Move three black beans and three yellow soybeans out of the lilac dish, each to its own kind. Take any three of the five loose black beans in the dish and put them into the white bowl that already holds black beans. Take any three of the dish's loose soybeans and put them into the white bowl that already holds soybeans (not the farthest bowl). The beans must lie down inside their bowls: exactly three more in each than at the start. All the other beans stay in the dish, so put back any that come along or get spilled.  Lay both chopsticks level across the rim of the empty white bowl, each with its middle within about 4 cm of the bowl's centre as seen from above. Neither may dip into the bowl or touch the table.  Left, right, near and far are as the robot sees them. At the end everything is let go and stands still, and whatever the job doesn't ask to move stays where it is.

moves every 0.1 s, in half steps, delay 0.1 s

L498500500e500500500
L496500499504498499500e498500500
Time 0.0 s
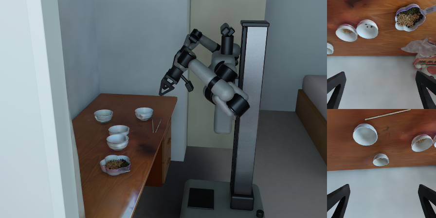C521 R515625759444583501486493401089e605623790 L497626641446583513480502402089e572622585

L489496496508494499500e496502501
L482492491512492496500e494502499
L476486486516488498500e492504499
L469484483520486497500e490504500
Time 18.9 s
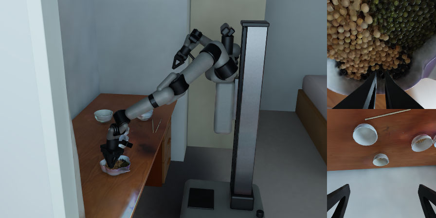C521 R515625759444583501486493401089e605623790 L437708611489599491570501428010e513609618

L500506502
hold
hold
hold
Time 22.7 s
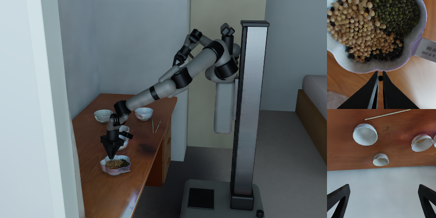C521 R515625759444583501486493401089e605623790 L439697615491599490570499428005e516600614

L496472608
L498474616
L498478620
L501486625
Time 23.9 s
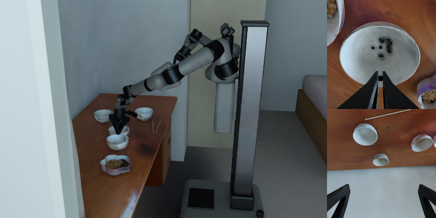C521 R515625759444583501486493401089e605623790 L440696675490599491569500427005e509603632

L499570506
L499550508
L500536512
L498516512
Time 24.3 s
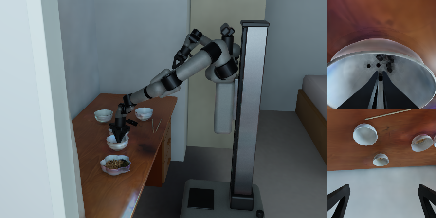C521 R515625759444583501486493401089e605623790 L440708675491599489570499429005e508610636

L495506509
L497502507
L497502507
L497502507
L497500507
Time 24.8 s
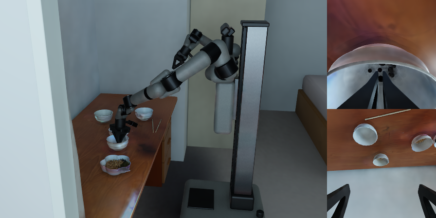C521 R515625759444583501486493401089e605623790 L440709676491599490570499429005e508611637

L499502504
hold
hold
hold
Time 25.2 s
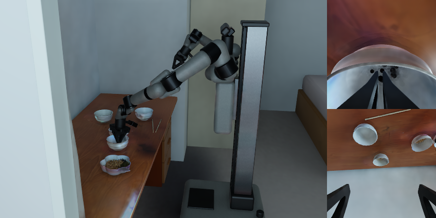C521 R515625759444583501486493401089e605623790 L439709676490599490569500428005e508611637

hold
L500500500500500500506
L500500500500500500506
L500500500500500500505
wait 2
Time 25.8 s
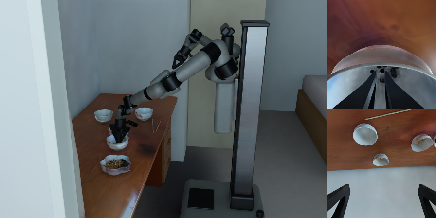C521 R515625759444583501486493401089e605623790 L439709676490599490569500428010e508611637

hold
L500472500
L500444500
L497418478500496500500
L488404451498490500500
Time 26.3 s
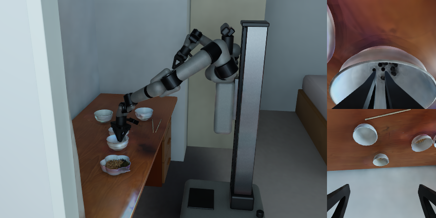C521 R515625759444583501486493401089e605623790 L441704678490599492568501427010e508608634

L487440405496482501500
L490476380496478501500
L496502371498476498500
L497506377500476498500
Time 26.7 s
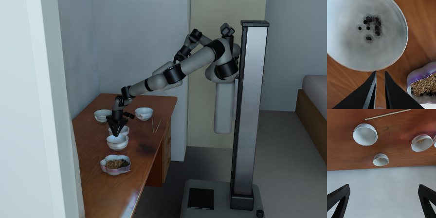C521 R515625759444583501486493401089e605623790 L437693662490599490575501434010e511600626

L496504383502478498500
L494502384502478498500
L495500377500476500500
L496502381500476500500
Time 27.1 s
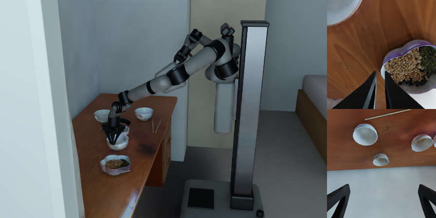C521 R515625759444583501486493401089e605623790 L436693640492599488583501445010e514599619

L497504387500478498500
L497504391502480498500
L501518413502484498500
L501534429500486500500
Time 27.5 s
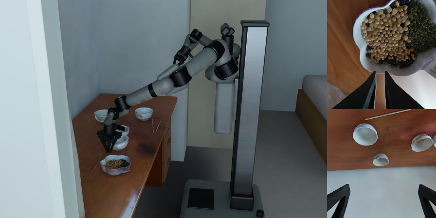C521 R515625759444583501486493401089e605623790 L434694616493599488591501458010e515601616

L504544463498494498500
L505548493
L502534514
L500522512
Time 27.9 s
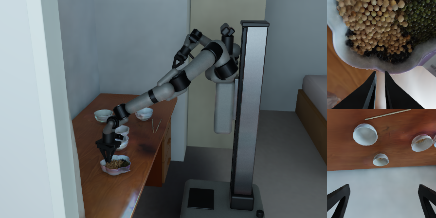C521 R515625759444583501486493401089e605623790 L434701611495599487592500461010e515605616

L500512500
L499510496
L500506502
hold
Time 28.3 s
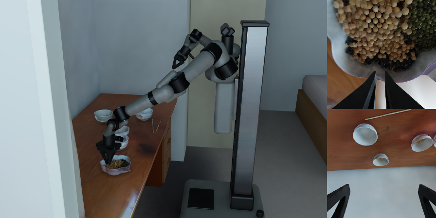C521 R515625759444583501486493401089e605623790 L434704611494599487592500461010e514607618

hold
hold
L500508502
L501514504
L503514504
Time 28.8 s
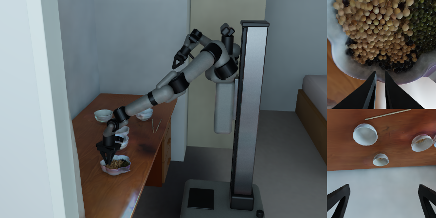C521 R515625759444583501486493401089e605623790 L434704612494599487592500461010e514608618

L504514501
L500512498
L500512498
L502514502
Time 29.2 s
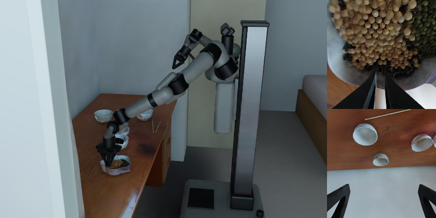C521 R515625759444583501486493401089e605623790 L434707612494599487592500461010e513609619

L503514504
L502510500
L500506500
hold
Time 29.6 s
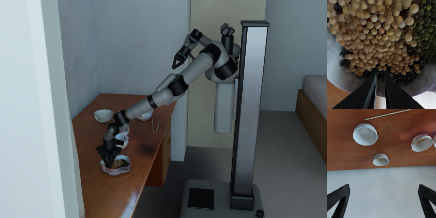C521 R515625759444583501486493401089e605623790 L435709612495599487592500461010e513611620

hold
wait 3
L500504498
L500506498
L500508500
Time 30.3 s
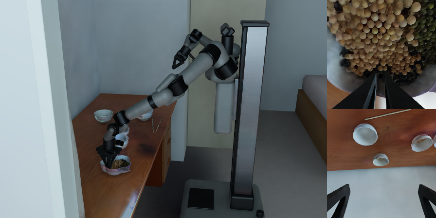C521 R515625759444583501486493401089e605623790 L434709612494599487592500461010e512611620

L502508502
L500504502502500500495
L500502502500500500495
hold
